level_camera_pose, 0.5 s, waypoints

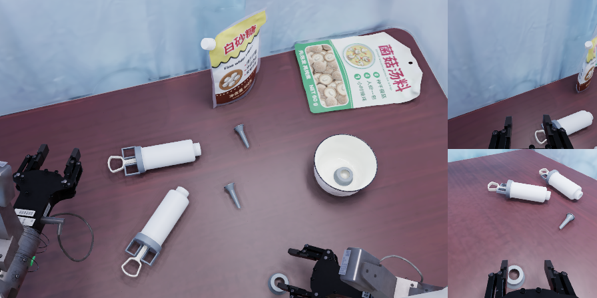R 114 787 150, -83 46 31, 34 -1 94, 52. L -256 652 300, 14 26 95, 99 0 -14, 44. Camera 846, 0 90 43, 100 0 0
R528697287417546531534499594052 L436663325514526595599500486044

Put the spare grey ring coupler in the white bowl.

R527698284417548529533499595052 L434663325513526596599500487045
